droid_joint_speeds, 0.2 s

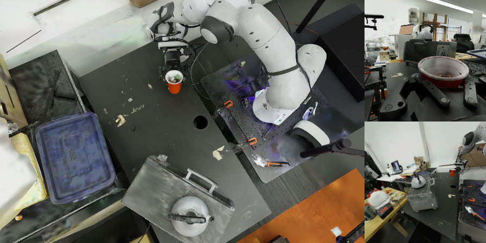R joints -64 59 -7 -93 55 62 17, 337 -291 137, 42 90 12, 90 -43 0, 68. Camera 537 122 1187, -13 -23 -97, -87 50 0

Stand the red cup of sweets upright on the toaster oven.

[0.12, -0.53, 0.02, -0.48, 0.11, 0.03, 0.11, 0.23]
